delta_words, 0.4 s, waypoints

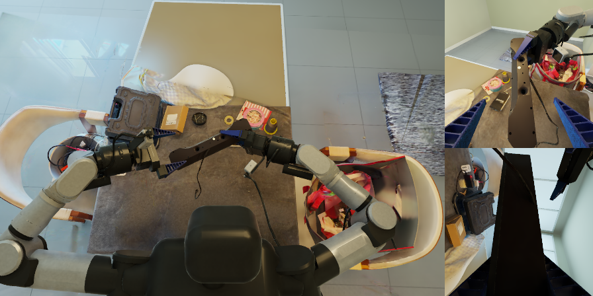R 8 895 403, -95 17 27, -19 -98 -7, 56. L -141 836 335, 87 34 35, 37 1 -93, 103. Camera 1312, 0 93 37, 100 0 0

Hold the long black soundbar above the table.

R right 0 tipaway 0 close 41 L left 13 down 14 near 3 tipnear 3 ccw 1 tipleft 5
